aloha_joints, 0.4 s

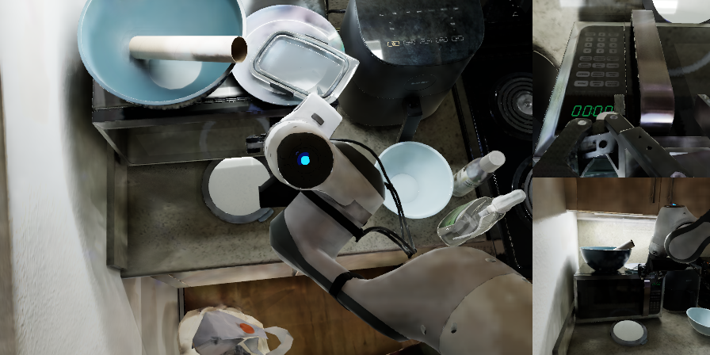R joints 6 8 4 -121 -24 152 45, 656 102 262, 44 -11 -89, 25 97 0, 62. Camera 342 252 1126, 27 -10 -96, -34 -94 0
[0.113, 0.142, 0.071, -2.112, -0.422, 2.653, 0.780, 0.70]

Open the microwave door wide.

[0.120, 0.214, 0.057, -2.071, -0.459, 2.679, 0.822, 0.25]
